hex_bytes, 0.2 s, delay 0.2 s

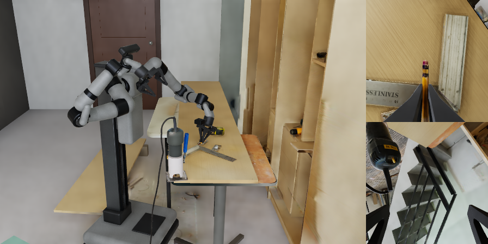R -109 399 1542, 73 64 -22, 57 -40 72, 89. L 105 730 1703, -29 88 -38, -81 -2 59, 7. Camera 795, 0 34 94, 100 0 0

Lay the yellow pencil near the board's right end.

80080080080080080002A9B46759347D281A862FFF
